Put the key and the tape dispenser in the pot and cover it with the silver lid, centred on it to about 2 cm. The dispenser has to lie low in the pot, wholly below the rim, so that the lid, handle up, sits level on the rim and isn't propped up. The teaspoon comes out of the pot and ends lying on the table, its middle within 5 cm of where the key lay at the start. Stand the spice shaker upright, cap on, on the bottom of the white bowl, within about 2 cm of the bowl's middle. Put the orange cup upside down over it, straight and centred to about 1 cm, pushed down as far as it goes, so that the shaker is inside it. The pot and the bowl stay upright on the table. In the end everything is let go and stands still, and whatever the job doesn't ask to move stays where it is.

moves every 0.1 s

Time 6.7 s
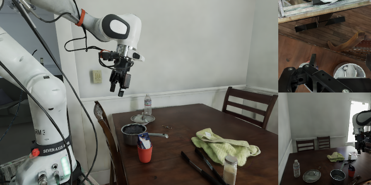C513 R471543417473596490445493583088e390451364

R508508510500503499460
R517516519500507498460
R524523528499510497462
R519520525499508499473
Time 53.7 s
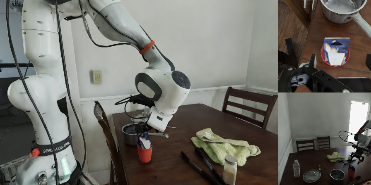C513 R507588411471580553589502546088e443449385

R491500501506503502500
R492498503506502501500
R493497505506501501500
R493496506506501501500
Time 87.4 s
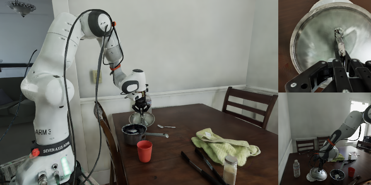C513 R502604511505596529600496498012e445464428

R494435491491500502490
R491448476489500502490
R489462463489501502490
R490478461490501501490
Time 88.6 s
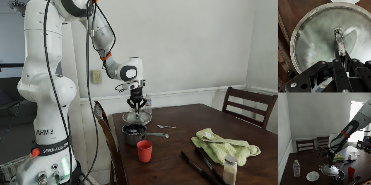C513 R494588482500600509600500500012e432450408

R490499456493501500490
R490502457493501500490
R492503460493501500490
R493504464494501500490
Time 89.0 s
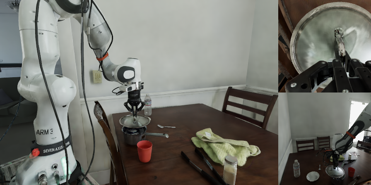C513 R491589471500600505600500500012e430448403

R496503471495501500490
R500506480496501500490
R503507488497500499490
R505509493497500498490
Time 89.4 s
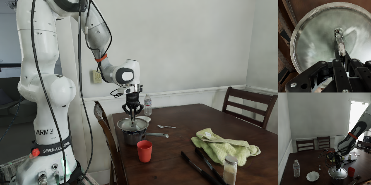C513 R488592464498600502600502499012e429447402

R507510496498500498490
R508511497498500498490
R509513498498500497490
R510514499
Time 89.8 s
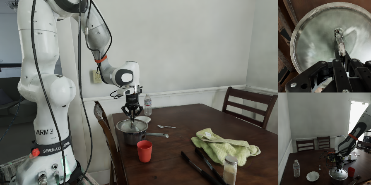C513 R487594463498600501600502499012e430448402

R510514500
R509511500
R509508501
R509505501
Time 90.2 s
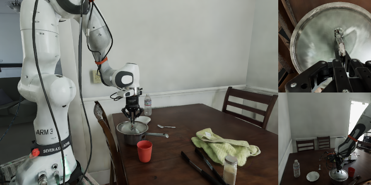C513 R488597463498600500600502499012e431448404

R509503502
R509503502
R508503502
R508503501
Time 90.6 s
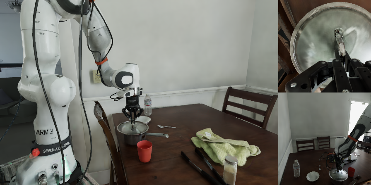C513 R488597463499600501600501500012e431448405

R507502501
R506501501
R504500501
R502500501
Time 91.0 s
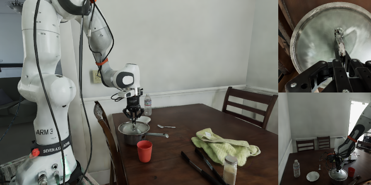C513 R490597463500600500600500499012e432449406

hold
hold
hold
hold
R499498500500500501540
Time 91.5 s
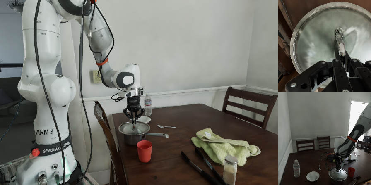C513 R490597463500600500600500499012e432449406

R499498500500500501540
R501477497500500501540
R503457494500501501540
R513459483500503501540
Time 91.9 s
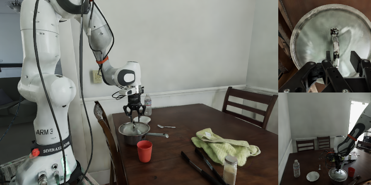C513 R492593464501600500600499499046e431448403

R521467473500505501536
R527482464500506502527
R518494470499504502517
R519501471499503502507
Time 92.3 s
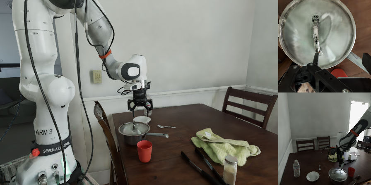C513 R501586456502600501600498491078e430446397

R521503472498502502500
R527504469499503502500
R522505475499502502500
R524506474499502503500
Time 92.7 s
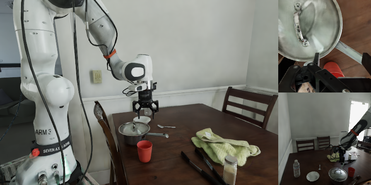C513 R509586448502600501599498486078e431447396

R525507474499503503500
R529507472499504503500
R522507479499503503500
R523507479500503504500
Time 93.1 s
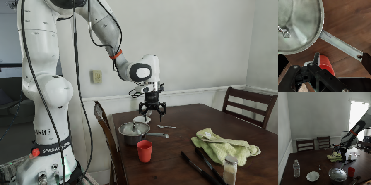C513 R517586439503600499598497482078e434448397

R524507478500503504500
R529508474501504504500
R522507480501503504500
R523508479501504504500
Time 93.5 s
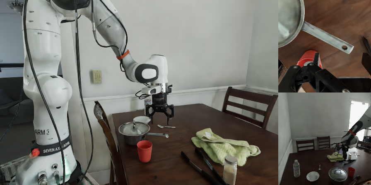C513 R526587432503600499597497477078e438449399

R525508478501504504500
R529508475501504504500
R522507481501503503500
R524508480501503503500
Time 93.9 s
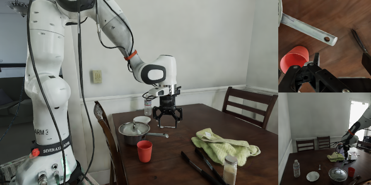C513 R535588424503600499596497472078e443451400

R525508479501504504500
R529508476501505504500
R523508481501503504500
R525509480502503503500
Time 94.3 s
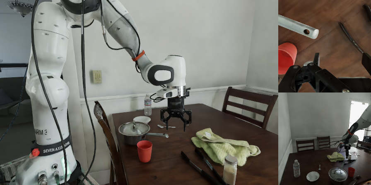C513 R543588416503600498594497467078e447453402

R526509480502504503500
R530509476502505503500
R523508482502503504500
R525509481502503504500
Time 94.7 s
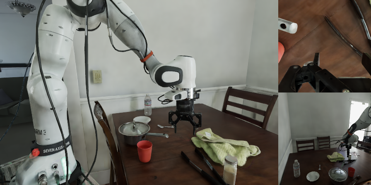C513 R551589409502600498592497462078e453456403

R528509480502503503500
R532509477503504503500
R525509483503503503500
R526509482503503503500
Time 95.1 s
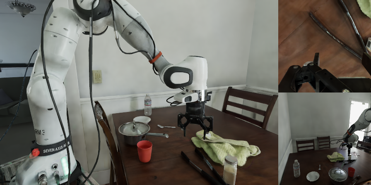C513 R560590401502600498590497457078e459460404

R528510481503504503500
R532510478503505503500
R525509484503503503500
R527510482503503503500
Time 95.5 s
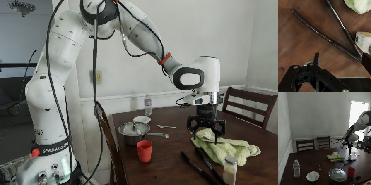C513 R568590393502600497588497452078e465464403

R529510482503503503500
R532510480503504503500
R527510485503503502500
R525510487504503502500
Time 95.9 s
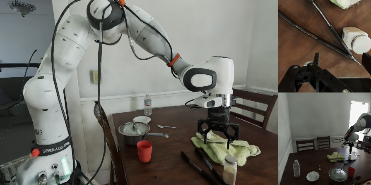C513 R576591386502600496585497448078e471469403

R521510491504502502500
R519509493504501502500
R517509494504501502500
R514508497505501502500
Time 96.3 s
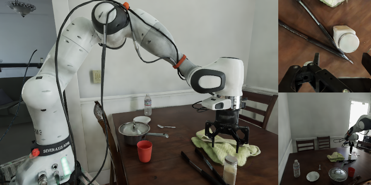C513 R582592381502600496584496445078e475473402

R511508499505501502500
R509508500505500502500
R508508501505500502500
R508508501505500502500
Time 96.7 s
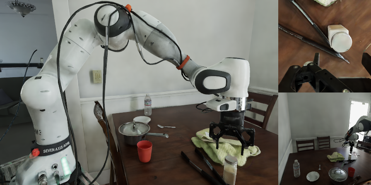C513 R585592379501600496583497444078e477476401

R508507501505500502500
R506507503505500502500
R504507505505499502500
R501507507505499502500
